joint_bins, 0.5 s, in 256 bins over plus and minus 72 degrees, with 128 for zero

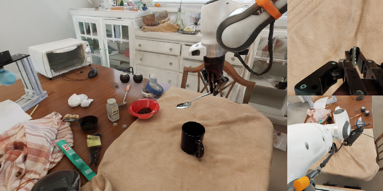R joints -9 5 -6 -132 -14 130 -57, 466 -158 169, -14 -14 -98, -78 62 2, 17. Camera 381 535 537, 45 -73 -52, -86 -52 -2

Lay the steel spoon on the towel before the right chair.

112 159 132 169 141 124 79 0
